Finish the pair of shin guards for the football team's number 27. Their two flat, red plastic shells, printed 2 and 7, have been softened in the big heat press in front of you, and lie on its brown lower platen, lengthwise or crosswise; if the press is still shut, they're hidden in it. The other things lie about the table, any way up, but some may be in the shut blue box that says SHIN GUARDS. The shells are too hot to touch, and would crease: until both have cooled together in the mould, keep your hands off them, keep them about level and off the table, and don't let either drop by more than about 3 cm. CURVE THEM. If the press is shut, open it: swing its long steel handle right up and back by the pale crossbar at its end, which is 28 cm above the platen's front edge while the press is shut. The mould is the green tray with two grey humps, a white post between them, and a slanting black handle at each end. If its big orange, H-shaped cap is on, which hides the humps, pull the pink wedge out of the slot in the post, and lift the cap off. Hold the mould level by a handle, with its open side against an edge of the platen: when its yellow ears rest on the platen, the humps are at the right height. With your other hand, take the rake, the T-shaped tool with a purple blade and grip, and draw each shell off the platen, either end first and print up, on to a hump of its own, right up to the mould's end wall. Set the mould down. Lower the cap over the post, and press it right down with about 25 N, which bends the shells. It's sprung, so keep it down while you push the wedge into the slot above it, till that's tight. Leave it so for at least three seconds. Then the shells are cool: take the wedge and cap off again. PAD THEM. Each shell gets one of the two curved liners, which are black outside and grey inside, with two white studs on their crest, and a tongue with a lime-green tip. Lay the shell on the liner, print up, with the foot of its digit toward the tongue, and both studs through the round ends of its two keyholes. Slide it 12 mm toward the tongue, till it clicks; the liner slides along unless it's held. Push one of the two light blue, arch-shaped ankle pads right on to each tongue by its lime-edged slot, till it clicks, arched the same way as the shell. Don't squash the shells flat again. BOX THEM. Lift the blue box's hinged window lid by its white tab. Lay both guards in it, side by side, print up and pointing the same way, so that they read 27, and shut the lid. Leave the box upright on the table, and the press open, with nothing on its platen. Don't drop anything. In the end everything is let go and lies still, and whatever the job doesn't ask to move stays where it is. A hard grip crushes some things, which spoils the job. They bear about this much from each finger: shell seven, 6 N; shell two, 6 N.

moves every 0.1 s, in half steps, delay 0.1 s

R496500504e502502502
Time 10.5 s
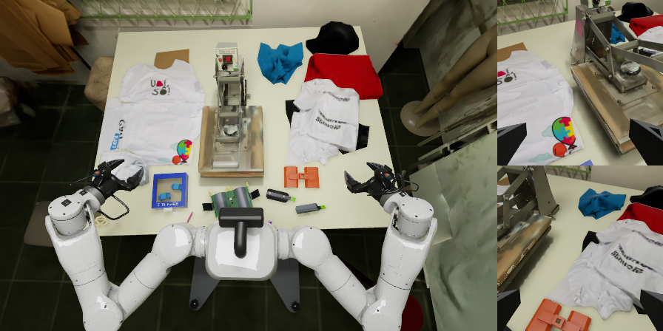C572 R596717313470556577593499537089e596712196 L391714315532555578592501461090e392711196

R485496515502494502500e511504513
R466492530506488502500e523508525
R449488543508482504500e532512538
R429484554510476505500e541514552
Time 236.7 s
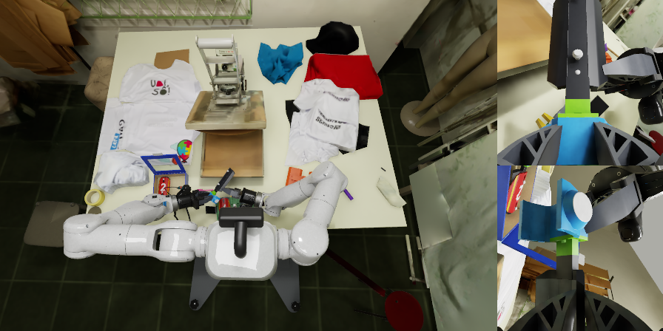C572 R465785310404494527497406465006e576730307 L453791303586542530551442437030e371695250

R498502496
R498502496
R496502494
R494502494
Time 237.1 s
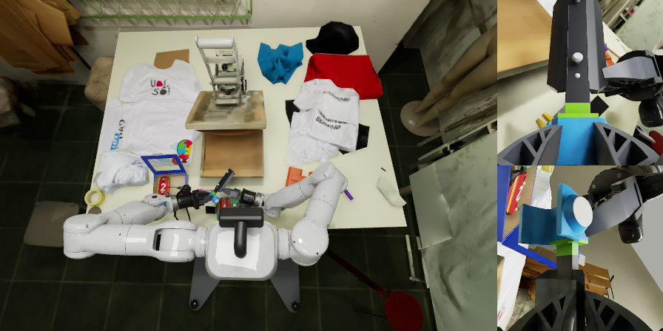C572 R464785310404494527496406465006e576731306 L453791303586542530551442437030e371695250

R494504492
R494502492e504514492
R496502492e506512492
R498502496
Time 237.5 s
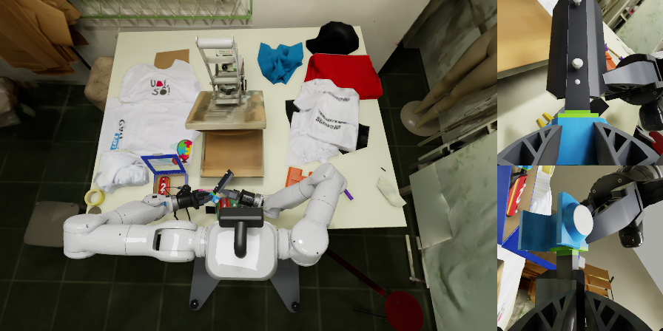C572 R463786309404494527496406465006e576732306 L453792303585543530551442437030e371695250

R496502494
R494502492
R494502492
R494502494
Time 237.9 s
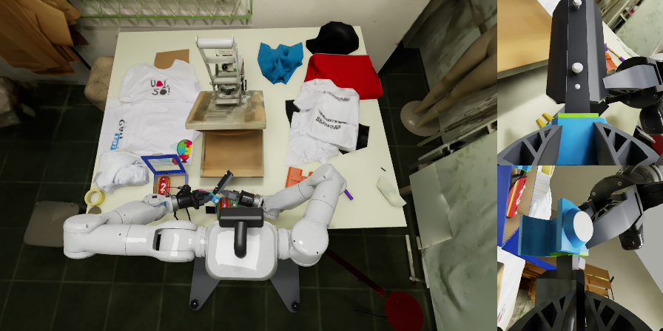C572 R463786308404494527496406465006e576733305 L453792303585543530551442437030e371695250

R494502492e504512492
R496502492e507512490
R498500494 L504498500
R498500494 L504496500
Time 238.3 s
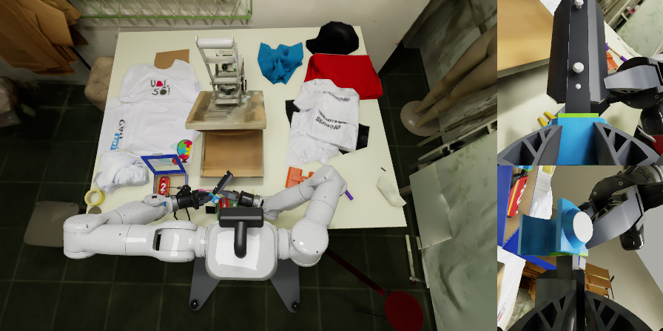C572 R462787308404494528496406465006e576734304 L453792303585543530551442437030e371695250

R498500494 L504496502
R498500494 L504496502
R498500494 L504496502
R498500494 L504496502
R498500494 L504496502
R498500494 L504496502
R498500494 L504496502
R498500494 L504496502
R498500494 L504496502
R500500498 L504496502
R502500502500500500495 L504496502
R502500502500500500521 L504496502
R500500500500500500521 L502498500
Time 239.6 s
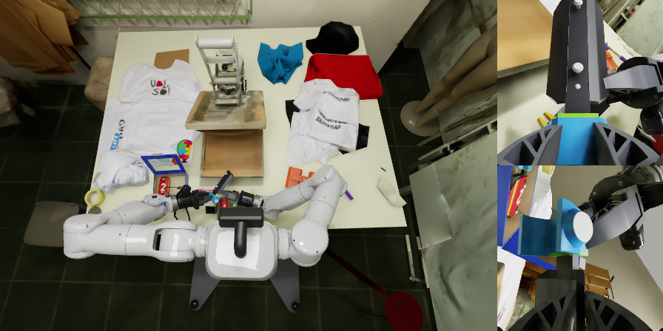C572 R463786308404494528496406465010e577734304 L453792303586542530551442437030e371695250

R500500500500500500515
hold
hold
hold
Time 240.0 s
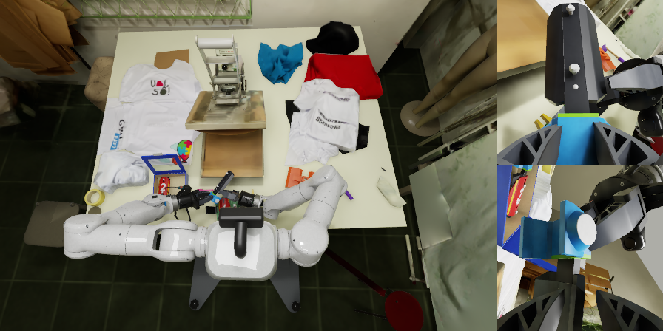C572 R463786308404494528496406465025e577734304 L454791303586542530551442437030e371696250

hold
R510500497
R518502493
R522502493
R520502495
R518502497e523502485
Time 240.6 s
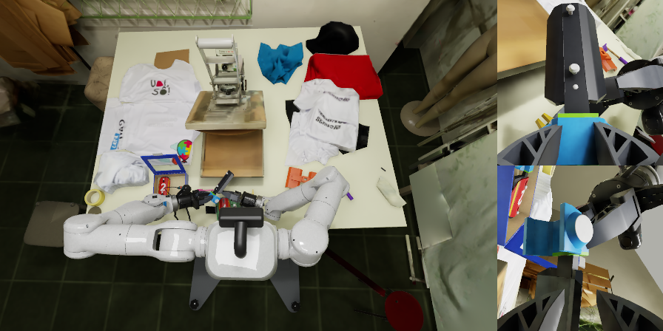C572 R466787307404493528496406465025e579734303 L453791303586542530551442437030e371696250

R516502497e523502485
R514502499
R512500497500500500540
R512500495500500500540
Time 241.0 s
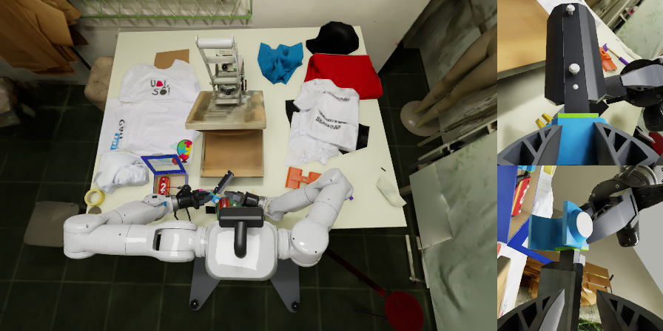C572 R469787306404493528496407465038e582734301 L453792303586542530551442437030e371696250

R512502495498500500533
R510502497500500500514
R510502499500500500505
R510500499
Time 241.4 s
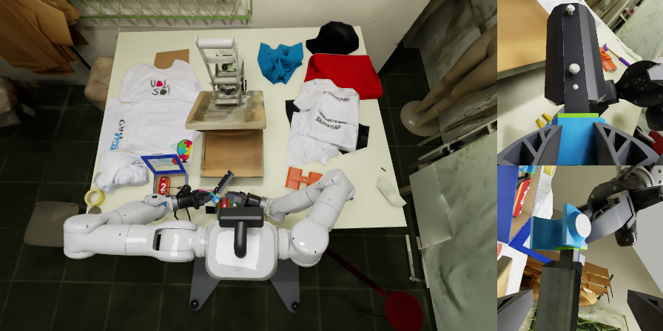C572 R470787305404493528496406465071e584734300 L453792303586542530551442437030e371696250

R508502498
R508500496e515502489
R508500496e515502487
R510502501
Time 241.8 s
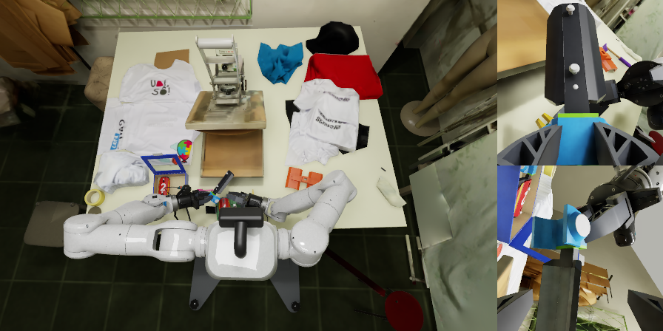C572 R472787305404493528496406465071e585734299 L453792303586542530551442437030e371696250

R508502498
R508500496
R508502496
R508502496
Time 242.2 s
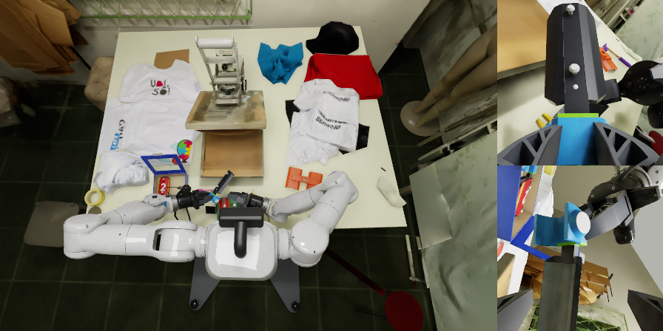C572 R473787305404493528496406465071e587734298 L453792303586542530551442437030e371696250

R508502496
R506502496
R502500498
hold
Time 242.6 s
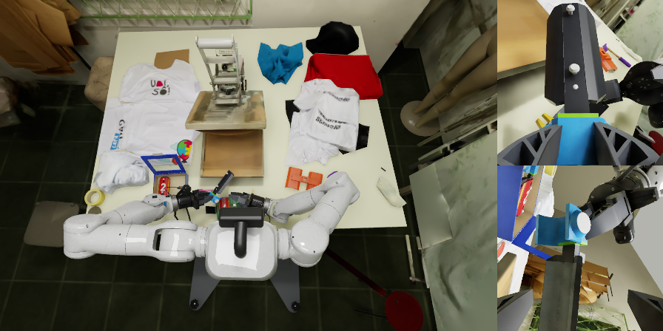C572 R474787304404493528496406465071e587733297 L453792303586542530551442437030e371695251

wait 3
L496500504502502504490e500494502
L483498511509510515490e504480506
L469498520517522527490e507462512
L460494530524532537490e513450521
L452492539527538548490e517440527
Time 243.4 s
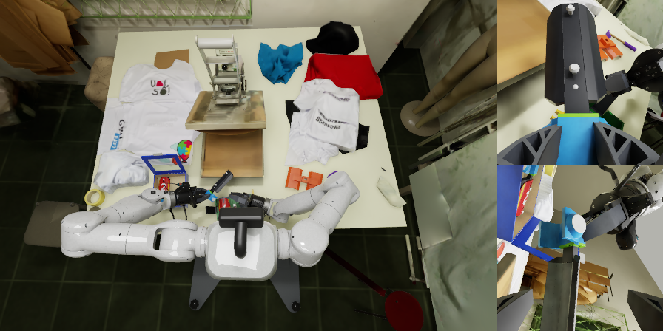C572 R474787304404493528496406465071e587733297 L448791307581553523549459423030e372689253

L451490547529542552490e522438533
L461486552529542548490e526442538
L473486549526538542490e526450538
L482488539520532533490e522462531
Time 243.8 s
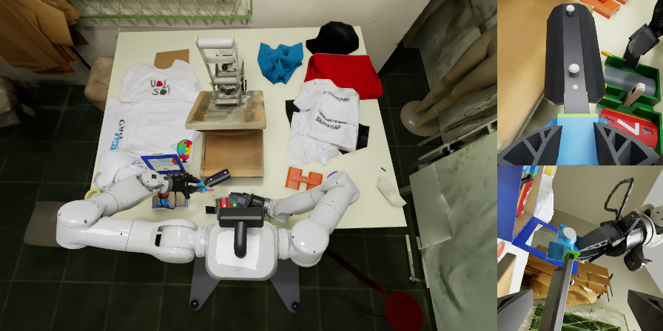C572 R474787304404493528496406465071e587733297 L439788317565575516532492406030e376679259

L491492526513520521490e515476521
L497498510506508508490e508490508
hold
hold
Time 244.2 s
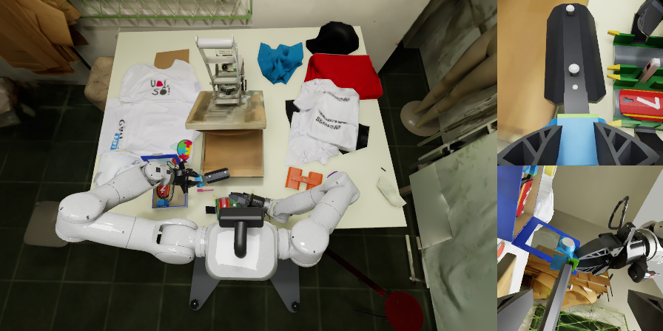C572 R474787304404493528496406465071e587732298 L438787321559579515524500403030e379675262

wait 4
R496508496499500486500
R492516494498500472500
R491514489498498470500
R489514487498496470500
